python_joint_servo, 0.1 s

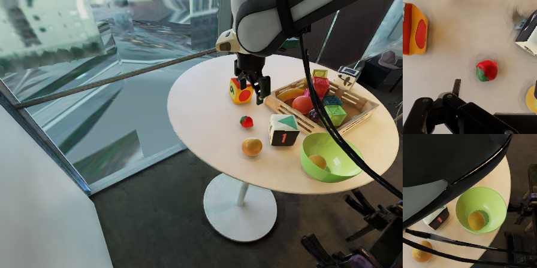R joints 9 32 -5 -95 -11 123 -68, 668 18 134, -4 -21 -98, -99 15 1, 88. Camera 316 441 499, 58 -38 -72, -55 -83 0
arm.servo_j([0.165, 0.551, -0.092, -1.656, -0.195, 2.149, -1.192])
arm.gripper.move(0.088)

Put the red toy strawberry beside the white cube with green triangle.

finish()
